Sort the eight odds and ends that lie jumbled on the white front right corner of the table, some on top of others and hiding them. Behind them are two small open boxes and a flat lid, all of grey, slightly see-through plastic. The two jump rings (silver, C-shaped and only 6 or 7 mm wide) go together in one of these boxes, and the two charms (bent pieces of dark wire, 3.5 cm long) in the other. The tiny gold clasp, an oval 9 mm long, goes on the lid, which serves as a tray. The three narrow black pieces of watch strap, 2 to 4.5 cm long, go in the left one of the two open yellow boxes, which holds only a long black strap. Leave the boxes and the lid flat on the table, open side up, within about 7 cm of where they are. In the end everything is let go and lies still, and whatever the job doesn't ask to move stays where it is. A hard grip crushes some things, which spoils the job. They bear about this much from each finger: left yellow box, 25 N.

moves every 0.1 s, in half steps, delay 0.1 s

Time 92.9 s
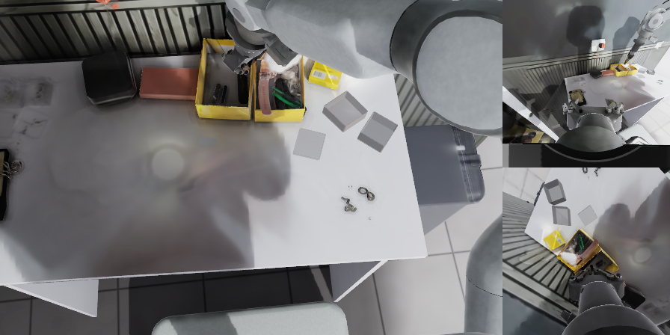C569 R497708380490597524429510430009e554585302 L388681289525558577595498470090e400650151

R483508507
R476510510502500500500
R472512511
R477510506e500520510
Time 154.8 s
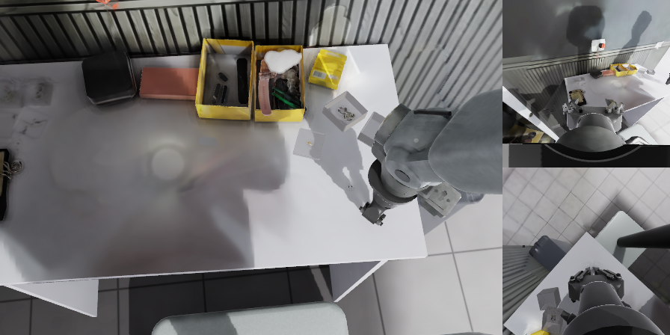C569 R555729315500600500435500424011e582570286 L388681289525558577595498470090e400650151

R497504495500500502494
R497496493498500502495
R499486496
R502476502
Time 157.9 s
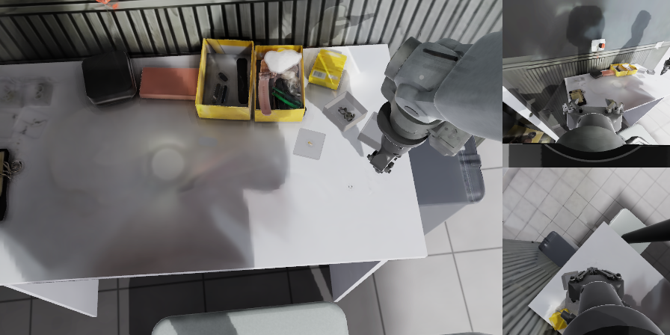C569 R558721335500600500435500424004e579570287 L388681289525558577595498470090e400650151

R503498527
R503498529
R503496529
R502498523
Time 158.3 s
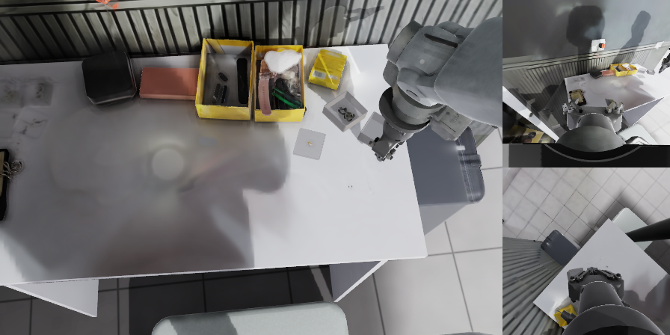C569 R559720340500600500435500424004e578571288 L388681289525558577595498470090e400650151

R502500523
R502500525
R503500529e485510514
R503500529e483510513
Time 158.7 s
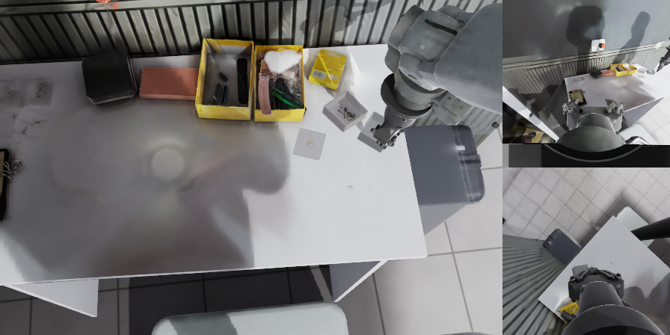C569 R560719346500600500435500424004e577573290 L388681289525558577595498470090e400650151

R507502528
R506502523
R504502523
R504504523
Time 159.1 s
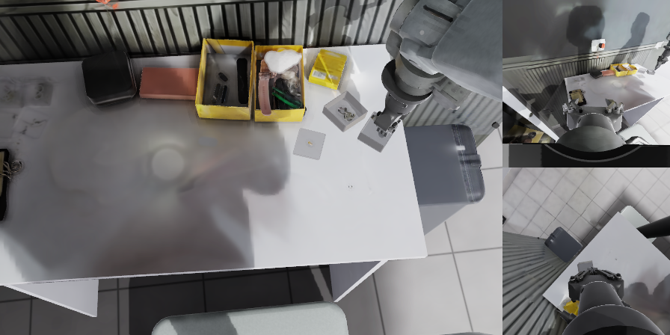C569 R561719351500600500435500424004e575574292 L388681289525558577595498470090e400650151

R504504523
R502504513
R502510511
R501514508
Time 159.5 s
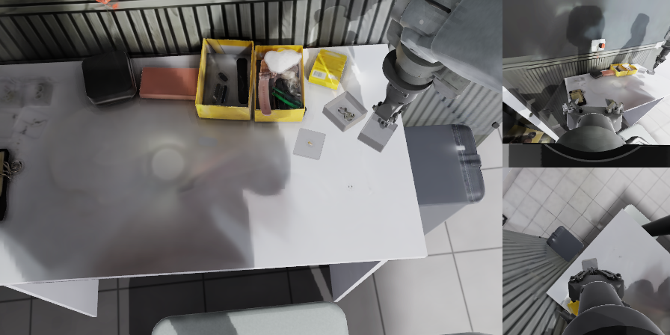C569 R562719355500600500435500424004e575576294 L388681289525558577595498470090e400650151

R501516508
R499514508
R499510506
R498510502
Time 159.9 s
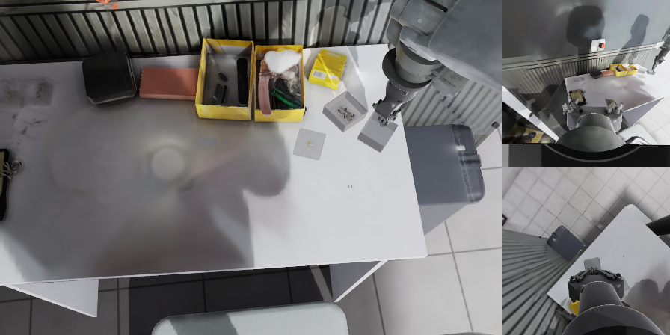C569 R562721357501600500435500424004e574579296 L388681289525558577595498470090e400650151

R496512499
R496514499
R498514500
R498512500
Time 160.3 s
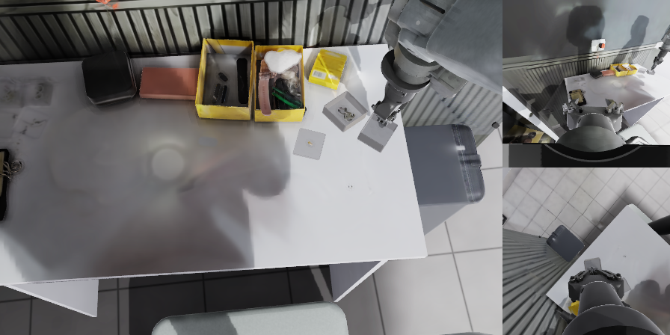C569 R562723357501600500435500424004e574580297 L388681289525558577595498470090e400650151

R498512500
R496512501
R496510499
R498510500
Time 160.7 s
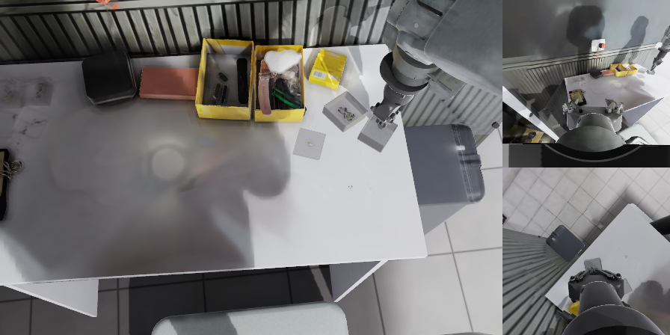C569 R562725358501600500435500424004e574581298 L388681289525558577595498470090e400650151

R498512500
R498512500
R496512497
R496512499
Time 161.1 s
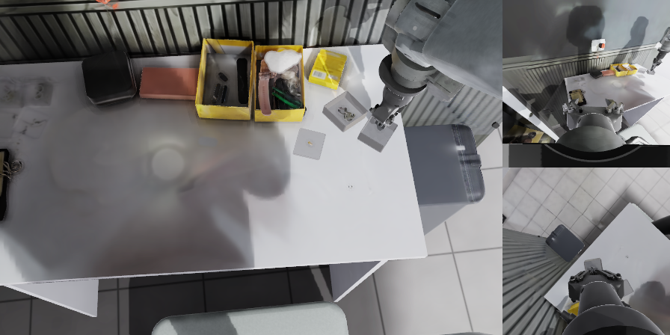C569 R562726358501600500435501424004e574582298 L388681289525558577595498470090e400650151

R498512498
R498508498
R498504500
R498504500
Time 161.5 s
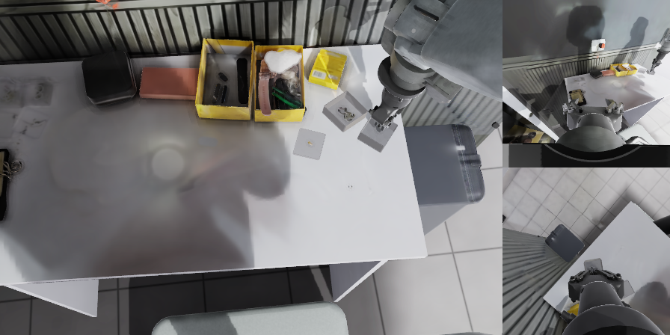C569 R562727358501600500435501424004e574583299 L388681289525558577595498470090e400650151

R498504500
R496504497
R498502498
hold
hold
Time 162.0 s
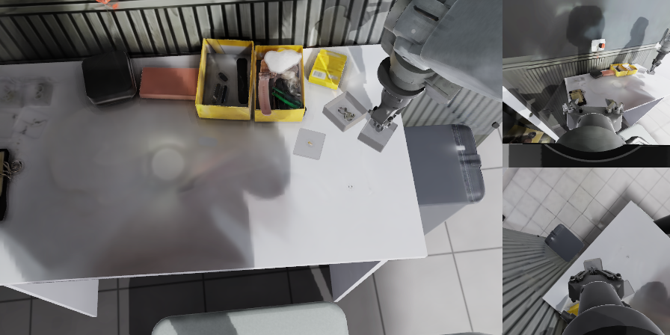C569 R562728358500600500435500424004e574583299 L388681289525558577595498470090e400650151

hold
hold
R500500500500500500514
R500500500500500500512
R500500500500500500509
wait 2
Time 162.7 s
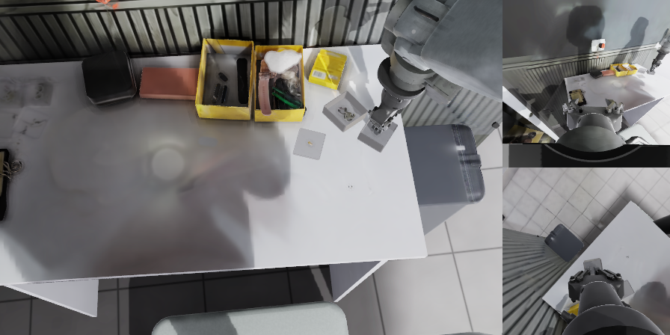C569 R562728358500600500435500424015e574583299 L388681289525558577595498470090e400650151

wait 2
R500488500
R500476500
R500474502
R500472498
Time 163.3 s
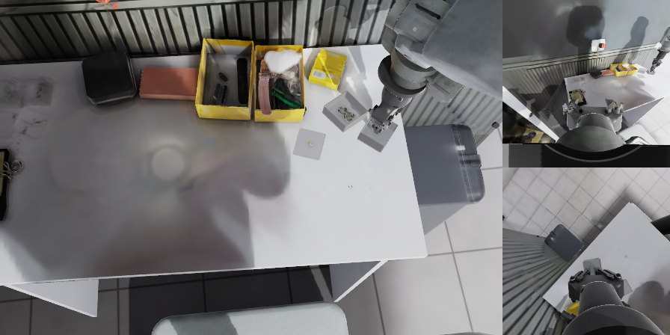C569 R562726357500600500435500424015e574582298 L388681289525558577595498470090e400650151

R497470491
R497476495
R494480491
R491482482
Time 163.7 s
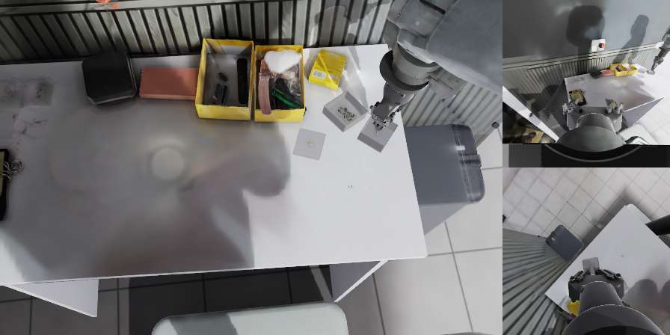C569 R561721356500600500435500424015e574578296 L388681289525558577595498470090e400650151

R493486484
R489490484
R485494479
R485494479
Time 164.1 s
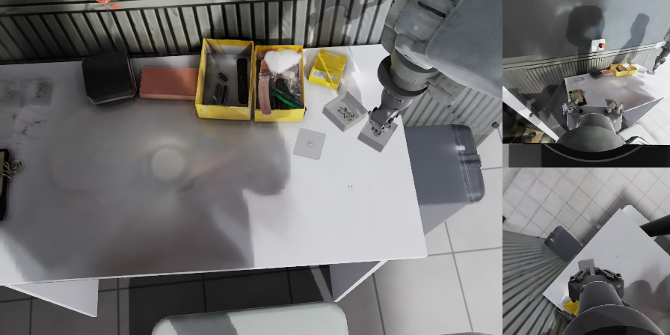C569 R559720352500600500435500424015e574576294 L388681289525558577595498470090e400650151

R486496477
R484498477
R484498475
R484500477
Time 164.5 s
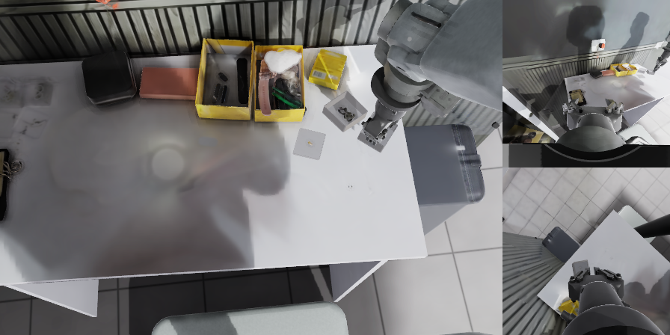C569 R557720347500600500435500424015e574574292 L388681289525558577595498470090e400650151

R484502477
R484502477
R485502479
R485504481
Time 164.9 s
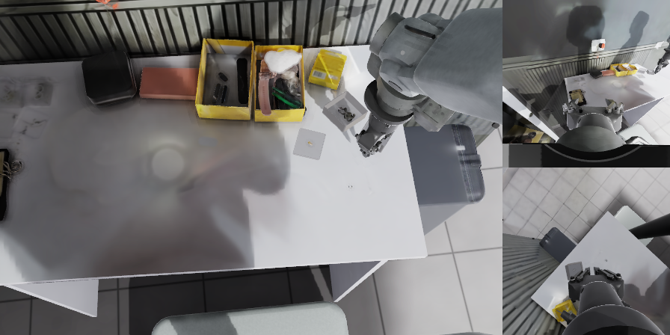C569 R554721343500600500435500424015e573572291 L388681289525558577595498470090e400650151

R485504481
R487504481
R492502488
R492502488
